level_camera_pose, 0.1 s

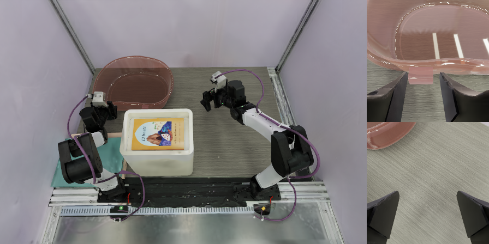R 111 784 592, -57 39 72, 78 0 62, 89. L -383 831 576, 6 23 97, 100 -1 -6, 44. Camera 948, -2 87 50, 100 2 0
R528696398443539572578500562089 L404708394506523597600499494044

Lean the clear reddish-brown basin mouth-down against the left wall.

R528696398443540572578501562089 L404709394506522597600499494045
